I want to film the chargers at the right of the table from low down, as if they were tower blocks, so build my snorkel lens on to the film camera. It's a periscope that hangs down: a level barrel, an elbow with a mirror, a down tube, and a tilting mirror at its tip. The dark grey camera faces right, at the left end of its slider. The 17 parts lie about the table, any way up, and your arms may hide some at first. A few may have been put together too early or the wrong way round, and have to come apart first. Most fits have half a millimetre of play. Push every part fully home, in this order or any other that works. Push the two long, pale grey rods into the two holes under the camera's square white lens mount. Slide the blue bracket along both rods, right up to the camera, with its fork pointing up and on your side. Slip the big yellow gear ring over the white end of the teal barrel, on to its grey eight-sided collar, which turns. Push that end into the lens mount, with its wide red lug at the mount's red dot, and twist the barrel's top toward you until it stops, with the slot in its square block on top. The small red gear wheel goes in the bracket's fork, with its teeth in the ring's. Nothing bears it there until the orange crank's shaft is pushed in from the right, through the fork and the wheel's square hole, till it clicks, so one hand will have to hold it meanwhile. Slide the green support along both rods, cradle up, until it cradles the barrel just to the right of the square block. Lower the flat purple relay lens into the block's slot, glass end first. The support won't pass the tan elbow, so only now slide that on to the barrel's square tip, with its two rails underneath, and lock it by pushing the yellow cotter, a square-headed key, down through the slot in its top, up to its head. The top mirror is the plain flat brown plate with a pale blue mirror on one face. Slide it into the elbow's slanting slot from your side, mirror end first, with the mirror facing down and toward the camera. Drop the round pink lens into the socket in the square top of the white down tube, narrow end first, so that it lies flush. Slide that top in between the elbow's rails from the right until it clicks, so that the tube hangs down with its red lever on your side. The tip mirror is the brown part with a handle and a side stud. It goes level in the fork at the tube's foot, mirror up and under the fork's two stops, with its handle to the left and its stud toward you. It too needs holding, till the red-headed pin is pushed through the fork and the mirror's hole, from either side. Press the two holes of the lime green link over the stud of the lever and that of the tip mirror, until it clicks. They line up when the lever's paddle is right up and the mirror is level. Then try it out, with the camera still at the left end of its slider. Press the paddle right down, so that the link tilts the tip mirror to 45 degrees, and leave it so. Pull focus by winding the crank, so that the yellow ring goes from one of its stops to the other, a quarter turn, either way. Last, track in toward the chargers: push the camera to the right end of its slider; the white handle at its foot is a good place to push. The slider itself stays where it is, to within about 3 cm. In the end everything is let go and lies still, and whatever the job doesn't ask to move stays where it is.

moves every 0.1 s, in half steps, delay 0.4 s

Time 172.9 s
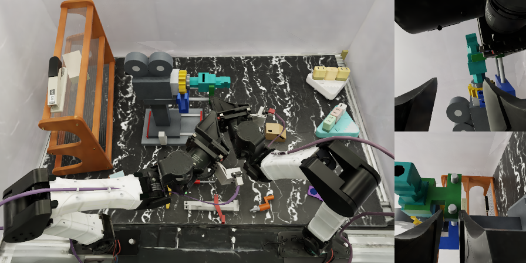C559 R506682389476499597499600501020 L505662358560503580479597512058

R474502487500488498490
R474502487498488498490
R474502487498488498490
R475502489500488498490
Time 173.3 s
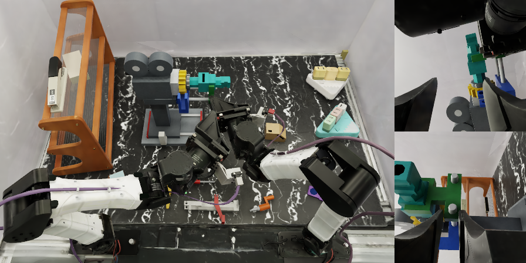C559 R506682389477499597499600501020 L505662358560503580479597512058

R500500500500500500490
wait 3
R500504500500500500514 L483476494502500504500
R500506500498500498513 L469452489505500506500
R500506500498500498512 L452426483507500509500
R511506505 L443406480511500509500
R523512509498508498500 L450408482511500509500
R530514501498510498500 L454410485510500513500
R533514492498510498500 L454416485510500515500
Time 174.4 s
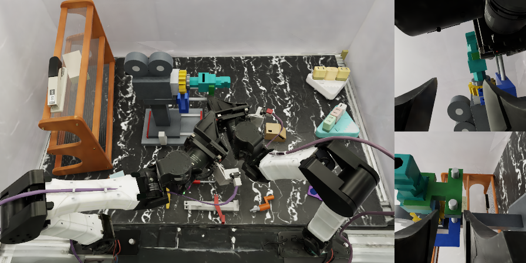C559 R504681388474498596499600501031 L503661357560505580477597512058

R532514484498508498500 L454422485508500517500
R542510465498508498500 L450418484510500515500
R548498448500508502500 L448416484510500517500
R552496442500508502500 L450422486508500515500
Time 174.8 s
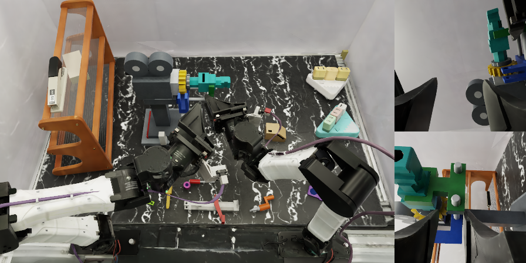C559 R503681387472498596499600502032 L495648354560502580475595516058

R523508451492502499500 L448420484508500517500
R494522464484498498500 L448420484510500517500
R477536472475494495500 L450426484510500517500
R467546474467490492540 L464448488508500513500
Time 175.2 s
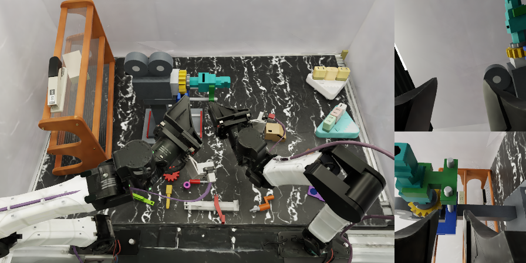C559 R506683382472500596500600500032 L488636351560501580471593520058

R461536474461488492540 L479472492503500510500
R461526474461486492532 L490488497501500508500
R462524470461484490506 L492490501501500506500
R470532469460486486500 L490484501
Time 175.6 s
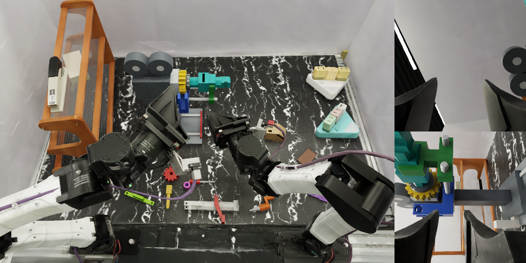C559 R503686376467506594503600494038 L482625349560501580466591524058

R474536469460486484500 L492480501
R474534467460486482500 L494482499
R476532466460486482500 L496488500
R476532462458486481500 L496496502
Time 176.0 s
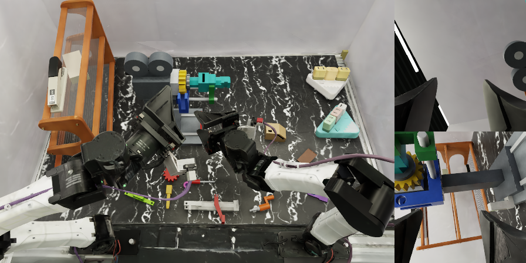C559 R495688372459522589508598480075 L480625348560503580462589524058

R475540461455486477500
R475552457452484471500
R475566453450484467500
R478574448448484464500
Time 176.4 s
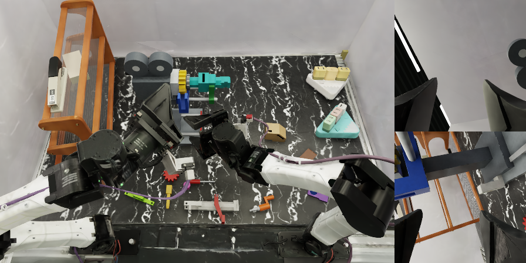C559 R488689368452538579518592466075 L480623348560502580463589525058

R482574446447484462500
R488572445449486461500
R492572445451486459500
R497576442453488457500
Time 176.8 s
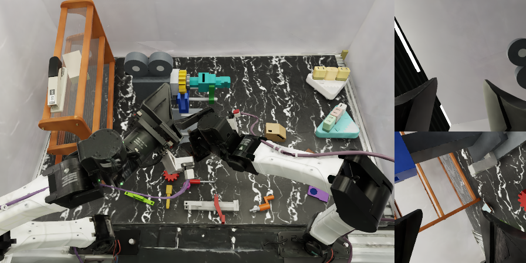C559 R480691363449556565530583453075 L480623348560503580462589525058

R500576444453488457500
R506578447455490455500
R512580450454492453500
R520580460456496449500
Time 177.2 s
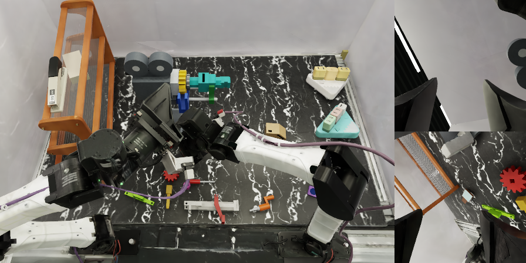C559 R473697357452574547547567442075 L480623348560503580462589525058

R528580465458498446500
R537562472467500457500
R548556480471502457500
R553546486473504461500
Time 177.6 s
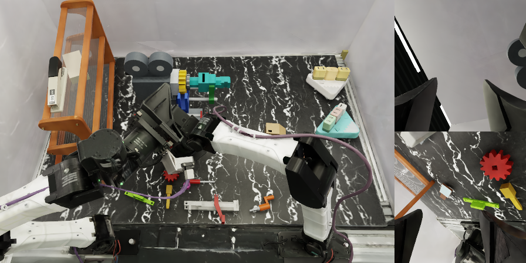C559 R468705351462588528561546435075 L480623348560503580462589525058

R544538499476506462500
R546538499480506466500
R554536500482506468500
R557530504484508470500
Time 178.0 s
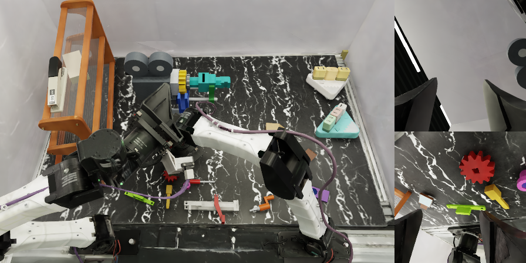C559 R467712349477596514568526432075 L480623348560503580462589525058

R554524512485510472500
R552524514485510472500
R552526512484510470500
R553524506487508473500
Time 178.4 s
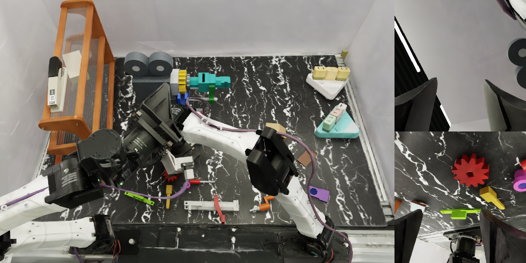C559 R467716349485599507570515430075 L480623348560503580462589525058

R550520500489506477500
R550516496492506479500
R544512497492506483500
R542512499494506483500
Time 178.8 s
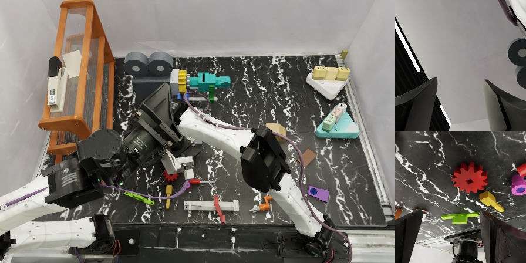C559 R468717351490599504569510429075 L480623348560503580462589525058

R538512502494506485500
R534512502494506487500
R526510501497504490500
R516510498497502492500
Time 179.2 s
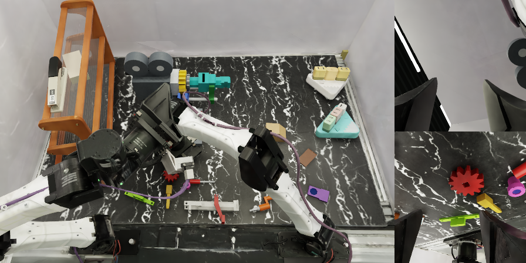C559 R469718351493600502569506428075 L480623348560503580462589525058

R508510497
R506508497
R502506500
hold
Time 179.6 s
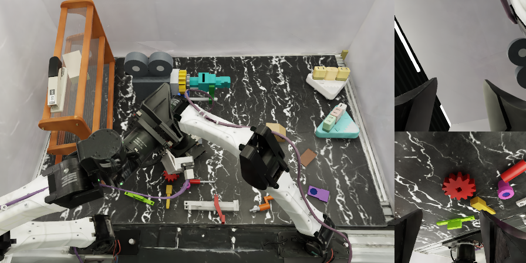C559 R473718352497600499568501427075 L480623348560503580462589525058

hold
hold
hold
R496510496502500500491
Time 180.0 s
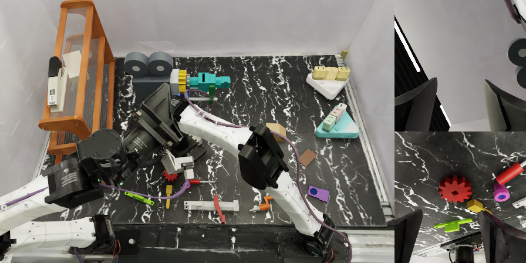C559 R474719351500600498568499427075 L480623348560503580462589525058

R493522495502500500491
R491532493502500500493
R489536495
R483536496504500504500
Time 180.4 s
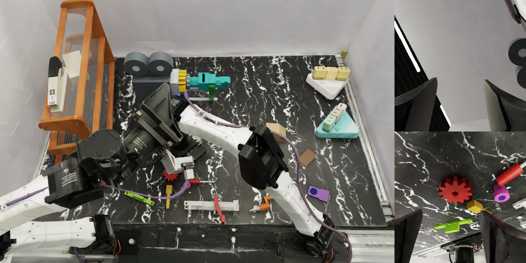C559 R474719351500600499568499427074 L480623348560503580462589525058

R481534496505500506500
R480524498505500506500
R480518498505500506500
R480514500505502506500
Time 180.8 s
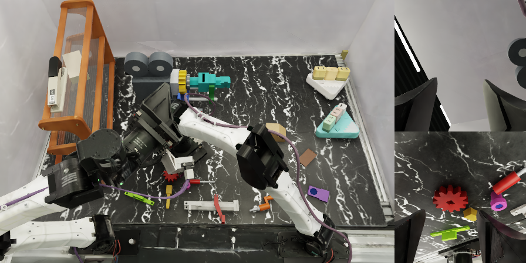C559 R476724351503600498568496426067 L480623348560502580463589525058

R484520498
R487522495
R487522495
R487522495
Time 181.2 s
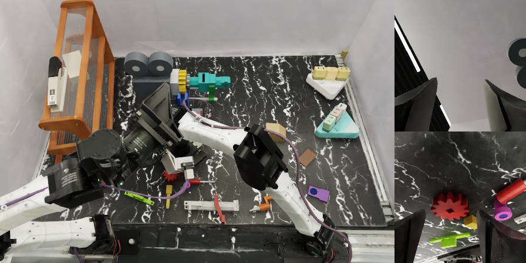C559 R475727350502600499568498427067 L480623348560502580463589525058

R487516495
R487512495
R487508495
R490506497
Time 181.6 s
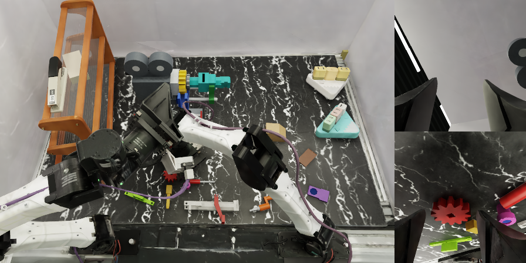C559 R475730350502600499567498426067 L480623348560502580463589525058

R490506497
R491506495
R492506497
R494504497
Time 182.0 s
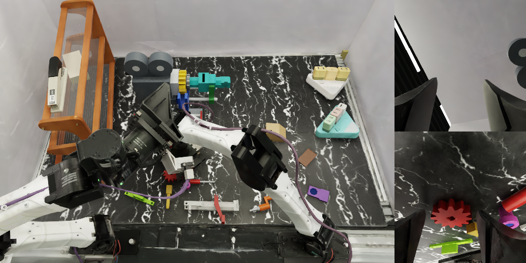C559 R474731350502600499567498426067 L480623348560502580463589525058

hold
hold
hold
hold
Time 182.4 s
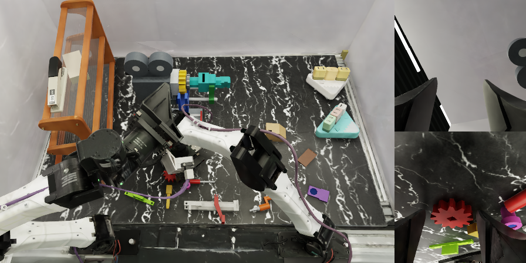C559 R473731350501600500567499426067 L480623348560502580463589525058

hold
R502498500500500500460
R502498500500498500460
R502498500500498500460
R502498500500498500460
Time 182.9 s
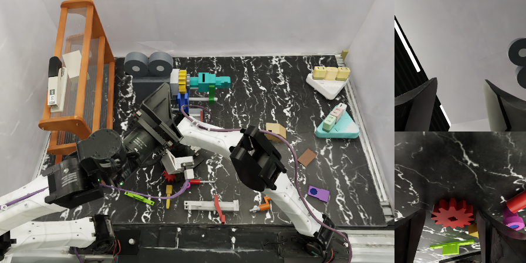C559 R473732349501600500567499426067 L480623348560502580463589525058

R502498500500498500460
R502498500500500500460
hold
hold
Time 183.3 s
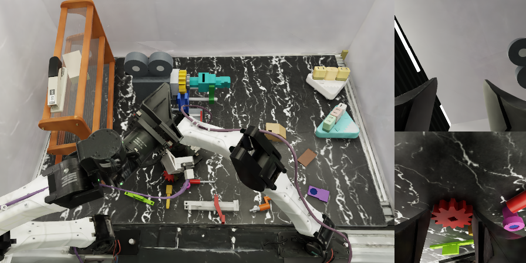C559 R473732349501600500567499426054 L480623348560502580463589525058

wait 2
R500488500 L504524479490506503480
R500476502 L506548461482512504481
R498468502502500502490 L506564447475516507486
R496446502 L504584443471516511500
R494424505 L504602445468514518500
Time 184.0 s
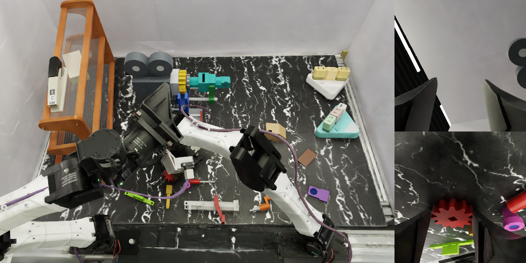C559 R473732349501600500567499426054 L480623348560502580463589525055

R492410505 L507610451468512520500
R505410493503492512490 L506618449466512524500
R522418479502484516490 L506626449467512526500
R531422470500480518490 L504622449469512526500
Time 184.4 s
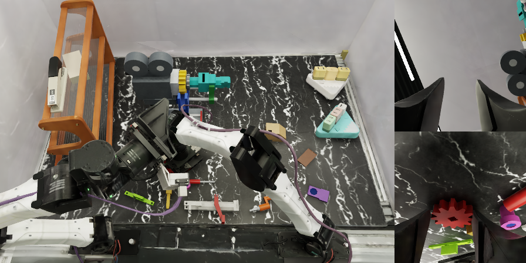C559 R473730349502600499567498426054 L480626340568507573469593521039

R520404467503474530490 L500622448470514523500
R509394471504470540490 L498620448470514523500
R509402471504470540490 L498614450472512523500
R509404471505468542490 L498614446472514523500
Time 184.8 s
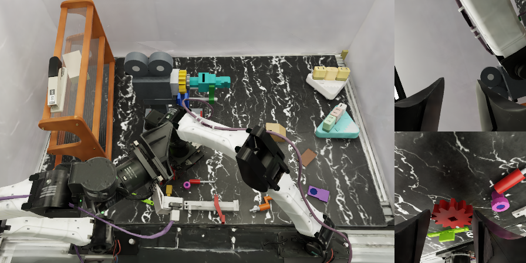C559 R476724347502600499570498428054 L482636330575519563468594510039

R511408471505468542490 L498616444472514523500
R511414471503468540490 L496614446472514521500
R511410471503468540490 L496612444472516521500
R511408469503466542490 L497612442472516521500
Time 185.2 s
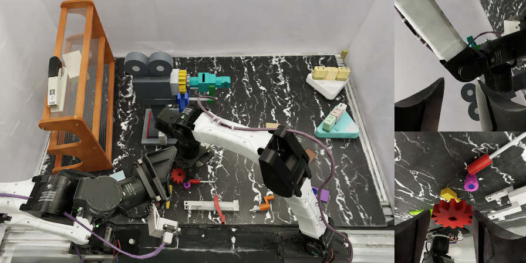C559 R481714341492600499578505437054 L483647322580531552464593500039

R512412466503468540490 L497608442474518521500
R516408462503466540490 L511596469482512518500
R514408462503466540490 L518580496490506515500
R514414464502466538490 L525564511495502513500
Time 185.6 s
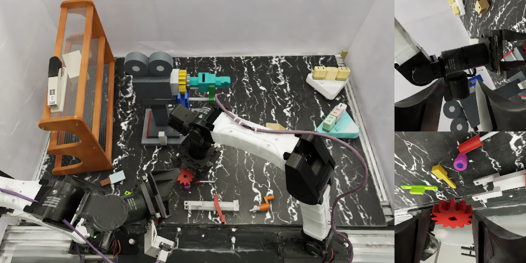C559 R486705336480598497584515448054 L484658314583540539460591491039

R507434475502474532490 L523546509499504508500
R505442477501478528490 L518534498503508508500
R505448477501480524490 L511530493503508510500
R503448477501482524490 L506528495505506509500
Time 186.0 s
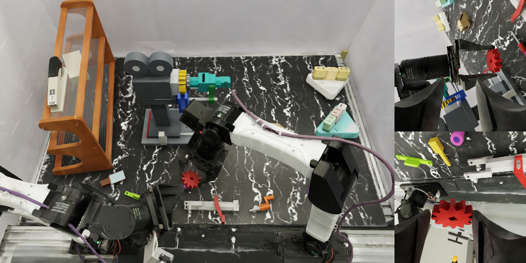C559 R490696330468595493588526460054 L485668310582548531455588484039

R504446479501484524490 L502530498505504511500
R506448481500486522490 L502530498505504511500
R506452483500486520490 L500528498505504509500
R506456485498488520490 L500522500503502508500
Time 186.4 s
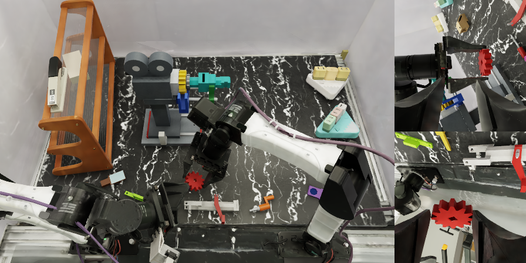C559 R492691327462592490589533468054 L488670310583548530456588482039

R504456483498488518490 L498510500
R504458483498488518490
R500460486500490518490
R499462490500492516490
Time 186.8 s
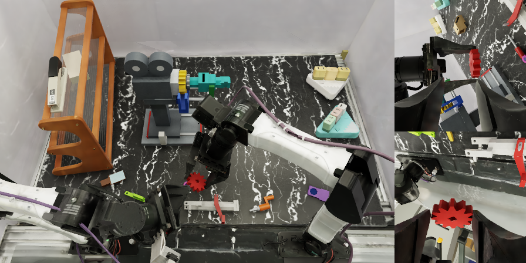C559 R494688326458590489589538473054 L488673310581550529453587484039

R497464492500494514490
R497468494500496514490
R496468496500496514490
R496468496500496514490
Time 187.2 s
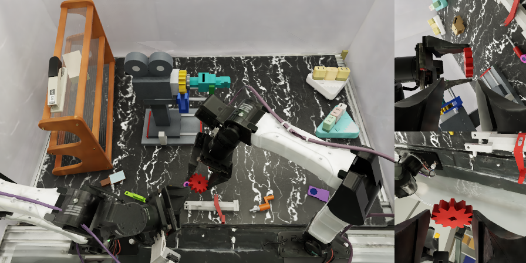C559 R495687324457589487589539476054 L488674310581551529452586485039

R496470496501496512490
R494476499501498510490
R494484499503498508490
R494490503
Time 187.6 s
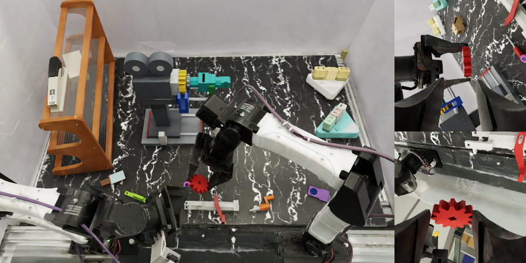C559 R495686324455588486588541476054 L488674310581551529452586485039

R494492505
R495494507
R495496507
R496498504
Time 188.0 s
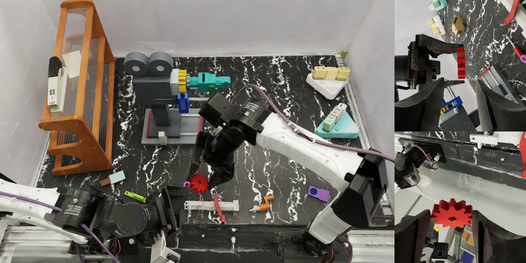C559 R495683323452587485587544477054 L488674310581551529452586485039

R496500504
R498502502
hold
hold
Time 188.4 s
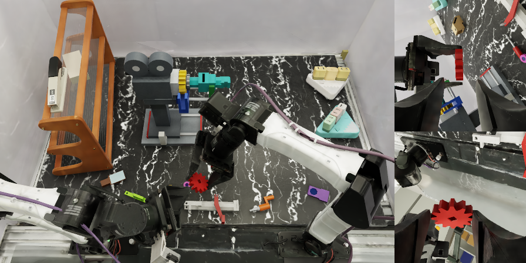C559 R495682323451586485586545478054 L488674310581551529451586485039

hold
hold
hold
L507502505500500500507
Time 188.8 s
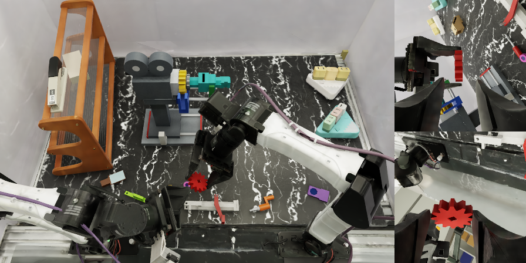C559 R494682323451586486586546478054 L488674310581551529451586485039

L513508509500500500507
L519512510500500500506
L527514505
L530518503502506500500
L530520503502508502500
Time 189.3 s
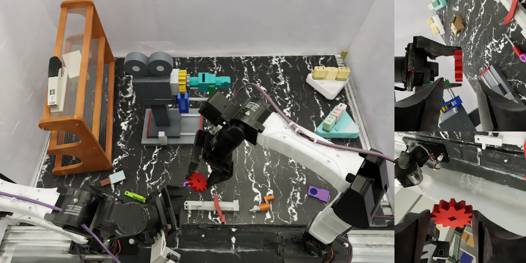C559 R494682323450586486586546478054 L488674311580551530451586484042

L526520499502508502500
L524524497502508502500
L524526497502508502500
L522526500502508502500
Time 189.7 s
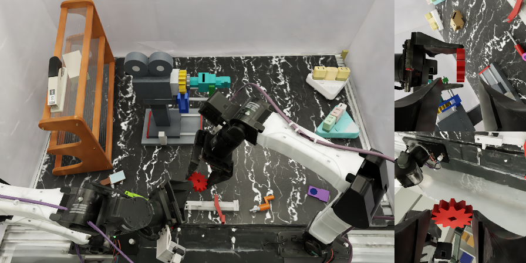C559 R494682323450586486586546478054 L490674313580551533452586482045

L522526502502508504500
L522524500502508502500
L518522496502508502500
L513520494502508502500
